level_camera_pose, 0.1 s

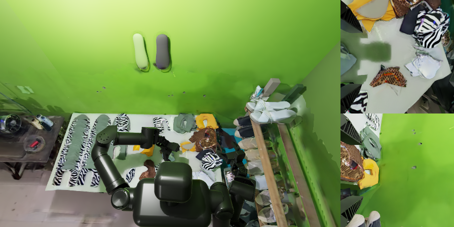R 357 1094 450, -24 26 94, 97 1 24, 94. L 52 1266 403, 50 83 -26, -48 2 -88, 94. Camera 1328, 1 85 52, 100 -1 0
R589774363476526594597501524094 L513816351550583474452502412094

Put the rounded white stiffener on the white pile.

L507826353553580471451500413094
